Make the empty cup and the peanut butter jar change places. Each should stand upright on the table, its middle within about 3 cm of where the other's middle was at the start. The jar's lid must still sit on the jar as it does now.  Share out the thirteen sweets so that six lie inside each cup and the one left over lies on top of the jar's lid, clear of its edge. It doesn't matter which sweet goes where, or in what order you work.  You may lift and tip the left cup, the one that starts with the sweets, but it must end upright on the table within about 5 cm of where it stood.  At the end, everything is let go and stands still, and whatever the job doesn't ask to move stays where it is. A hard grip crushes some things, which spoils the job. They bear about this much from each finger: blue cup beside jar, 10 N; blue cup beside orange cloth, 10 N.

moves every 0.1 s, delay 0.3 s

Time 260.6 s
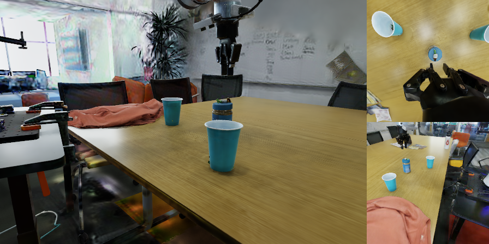C513 R537509463503600499466502594037e433402416

R494498502
R496497501
R497497501
R498497500
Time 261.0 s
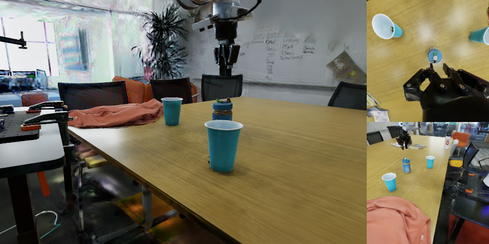C513 R535510463501600499466502594037e433401416

hold
hold
hold
hold
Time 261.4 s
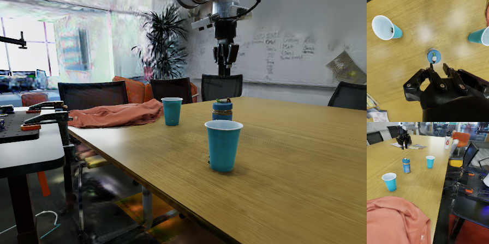C513 R535509463501600499466501594037e433401416

hold
hold
hold
hold
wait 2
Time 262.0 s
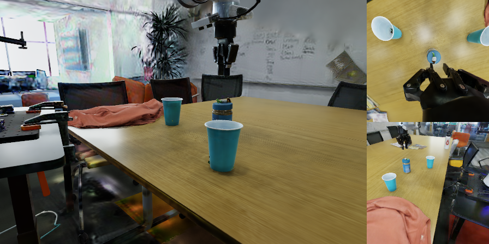C513 R534509463500600500466500594037e433401416

hold
hold
hold
hold
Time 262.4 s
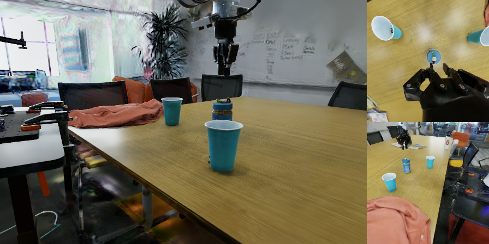C513 R534509463500600500466500594037e432401416

hold
hold
hold
hold
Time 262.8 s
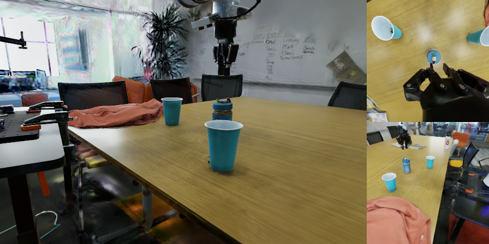C513 R534509463500600500466500594037e432401416

hold
hold
hold
hold
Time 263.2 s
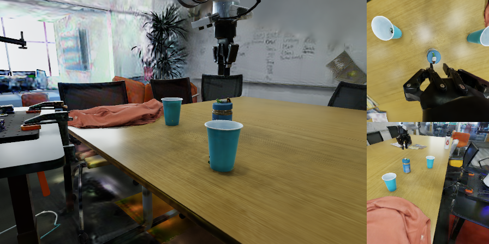C513 R534509463500600500466500594037e432401416

done
